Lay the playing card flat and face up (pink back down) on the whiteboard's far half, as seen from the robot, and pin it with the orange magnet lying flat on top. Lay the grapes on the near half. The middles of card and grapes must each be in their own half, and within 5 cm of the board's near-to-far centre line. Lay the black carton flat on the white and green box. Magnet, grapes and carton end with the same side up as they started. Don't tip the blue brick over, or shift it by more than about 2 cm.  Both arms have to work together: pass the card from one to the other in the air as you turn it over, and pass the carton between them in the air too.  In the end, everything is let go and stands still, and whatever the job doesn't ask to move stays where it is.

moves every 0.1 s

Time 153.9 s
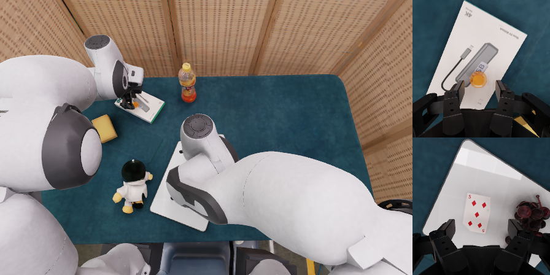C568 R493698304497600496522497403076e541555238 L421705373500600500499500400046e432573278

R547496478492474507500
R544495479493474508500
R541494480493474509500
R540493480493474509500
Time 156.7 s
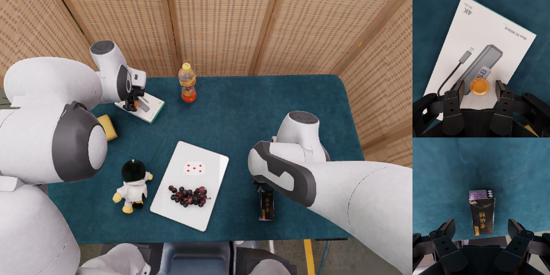C568 R556697282498591458599497489076e555551228 L422711374500600500499500400046e432577282

R502509504499497503500 L501497501
R502507505500497503500 L501497500
R502507505500498503500 L501498499
R502507505500498503500 L501498498
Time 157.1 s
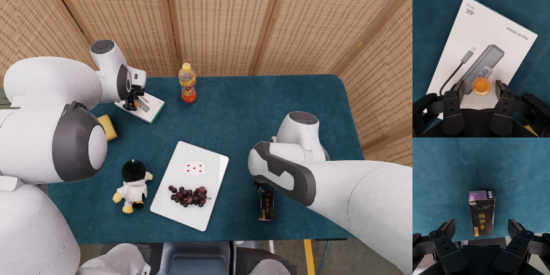C568 R556698282498591459599498490076e555551229 L422711375500600500499500400046e432577282

R501506504499498503500 L501498498
R500505504 L501498498
R498503504 L501498498
R497501504 L501498498
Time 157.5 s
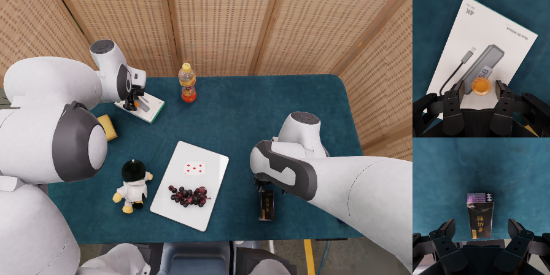C568 R557699282497590458600500492076e556552231 L422711375500600500499500400046e432577282

R497499503 L501498498
R497498501 L501498498
R498497500 L501498498
R499498499 L501498498
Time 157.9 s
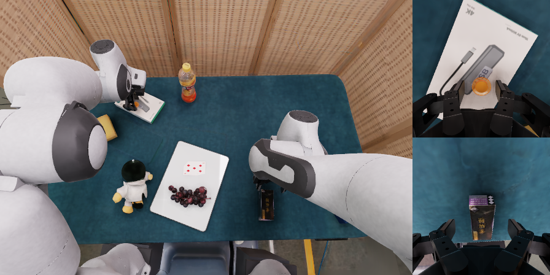C568 R556700283497591458600500492076e556552232 L422711375500600500499500400046e432577282

R500498498 L500499498
R500498498 L500499498
R499498498 L500499498
R499498498 L500499498
R499498498 L500500497
R499498498 L500500497
R499498498 L500500498
R499498498 L500500498
R499498499
R499498499
R499498499
